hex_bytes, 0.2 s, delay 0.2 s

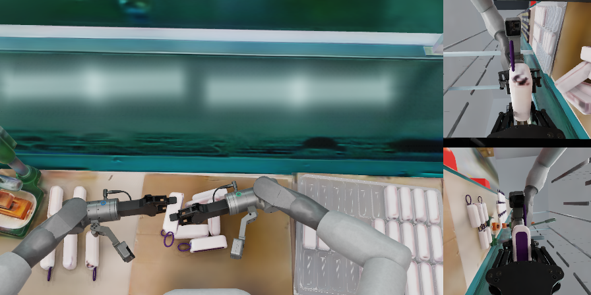R -108 990 295, -96 -1 -26, 0 -100 3, 29. L -115 992 340, 99 1 13, -1 100 -4, 28. Camera 1197, 1 89 45, 100 -1 0

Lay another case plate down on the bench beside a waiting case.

8197D26BC9267977F255C7D38397967847ED812FFF
